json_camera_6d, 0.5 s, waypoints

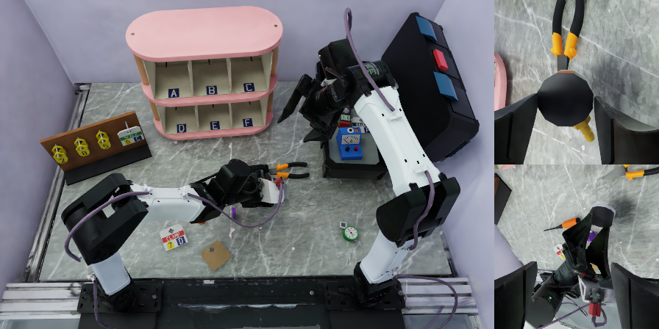R 114 -92 861, -38 15 91, 80 56 24, 72. L 42 48 995, 70 -15 70, 15 99 6, 54. Camera 961, 2 -52 -85
{"right": {"position": [0.114, -0.092, 0.861], "rotation": [0.474, -0.816, 0.330, 0.796, 0.558, 0.236], "gripper": 0.072}, "left": {"position": [0.042, 0.048, 0.995], "rotation": [0.701, -0.057, -0.711, 0.145, 0.987, 0.064], "gripper": 0.054}}

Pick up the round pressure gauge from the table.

{"right": {"position": [0.034, -0.038, 0.853], "rotation": [0.377, -0.779, 0.501, 0.757, 0.571, 0.318], "gripper": 0.072}, "left": {"position": [0.025, 0.001, 0.916], "rotation": [0.498, 0.570, -0.654, -0.050, 0.772, 0.634], "gripper": 0.014}}
